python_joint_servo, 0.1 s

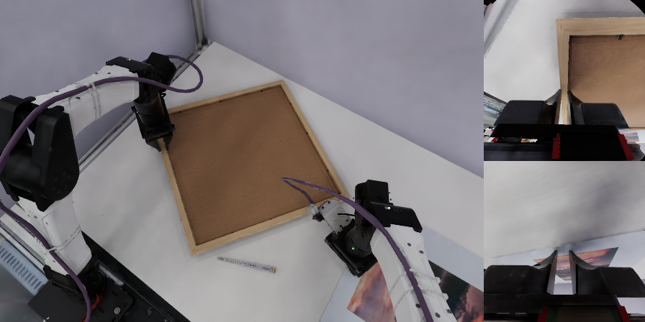R joints 24 128 99 -61 1 -48, 377 -162 14, -1 -2 -100, 95 -30 0, 26. L joints 14 114 87 -59 -7 -40, 355 397 51, 3 14 -99, 82 -58 -6, 15. Camera 137 -6 756, 37 26 -89, 57 -82 0
right.servo_j([0.420, 2.239, 1.736, -1.072, 0.019, -0.830])
right.gripper.move(0.026)
left.servo_j([0.246, 1.993, 1.520, -1.022, -0.127, -0.700])
left.gripper.move(0.015)

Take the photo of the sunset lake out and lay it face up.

right.servo_j([0.436, 2.254, 1.735, -1.034, -0.037, -0.824])
right.gripper.move(0.027)
left.servo_j([0.245, 1.991, 1.522, -1.023, -0.142, -0.691])
left.gripper.move(0.000)
